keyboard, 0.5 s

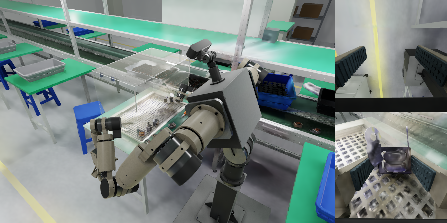R 16 885 1470, -20 52 83, 97 0 24, 55. L -300 832 652, 2 100 -2, 58 1 82, 75. Camera 923, 0 56 83, 100 0 0

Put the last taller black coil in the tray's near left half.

R> d31 r42 s22 x41
